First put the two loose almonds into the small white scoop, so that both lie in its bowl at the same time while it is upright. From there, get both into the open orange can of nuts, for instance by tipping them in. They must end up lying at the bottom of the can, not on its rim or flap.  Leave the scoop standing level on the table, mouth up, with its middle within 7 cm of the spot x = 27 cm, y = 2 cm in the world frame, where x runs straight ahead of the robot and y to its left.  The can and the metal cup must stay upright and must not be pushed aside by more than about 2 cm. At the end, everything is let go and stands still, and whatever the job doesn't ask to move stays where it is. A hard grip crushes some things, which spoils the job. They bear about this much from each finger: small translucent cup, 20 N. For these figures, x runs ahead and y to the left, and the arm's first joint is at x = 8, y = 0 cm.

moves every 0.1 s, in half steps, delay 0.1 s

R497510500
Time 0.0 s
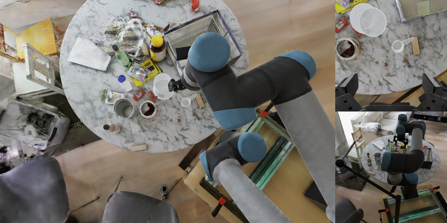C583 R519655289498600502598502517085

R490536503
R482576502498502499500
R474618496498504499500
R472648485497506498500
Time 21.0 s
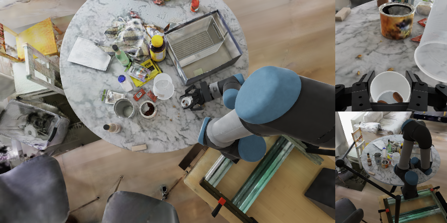C583 R519730289417550476472500596042

hold
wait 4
R502490501
R500482500
R497464500
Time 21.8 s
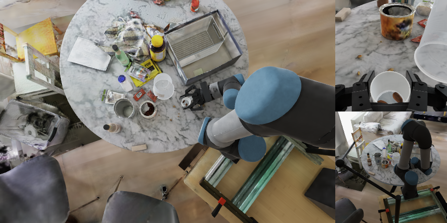C583 R519729289417550476472500596043

R493454500
R487446501
R481446499
R486466500
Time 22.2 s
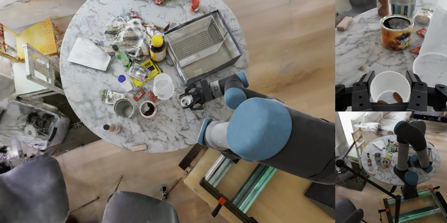C583 R517721288417550476472500596043

R494484501
hold
hold
R493486495500498497500
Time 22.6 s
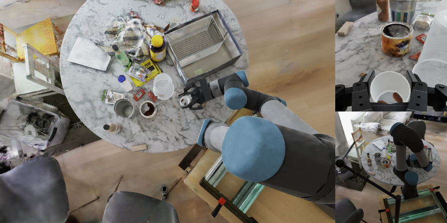C583 R516718288417550476472500596043

R488474486501494496500
R481464479503492492500
R479464478503490492500
R477466476505486489500
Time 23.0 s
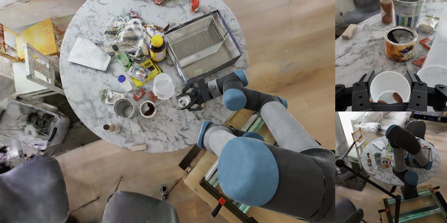C583 R514713285419552473469500595043

R477466476506482485500
R476470475510474480500
R475472477510470475500
R475480480514466473500
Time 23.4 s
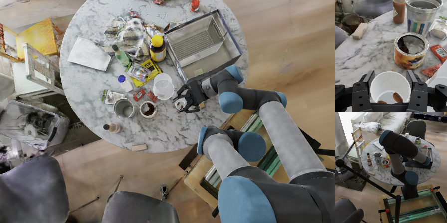C583 R510708282427560468460500592043

R477482484516466474500
R485490490512478484500
R484492491510478485500
R483494490514474483500
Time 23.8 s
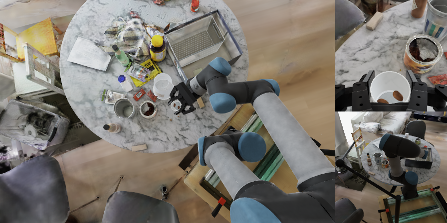C583 R506705278445573460441500581043

R475492490521464478500
R477496491521466478500
R476500493522466479500
R476502495522466479500
